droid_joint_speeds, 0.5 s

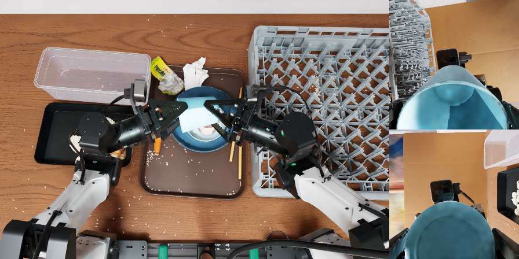R joints 23 80 28 51 -45 92, 297 -4 254, 40 92 -1, -3 0 -100, 63. L joints -9 77 25 54 60 -86, 296 58 257, 37 -93 1, -13 -4 99, 75. Camera 16 29 913, 34 0 -94, 0 -100 0

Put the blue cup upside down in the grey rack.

[0.00, 0.00, 0.00, 0.00, -0.01, 0.00, 0.77, 0.00, -0.02, -0.01, -0.01, -0.04, 0.01, 0.58]
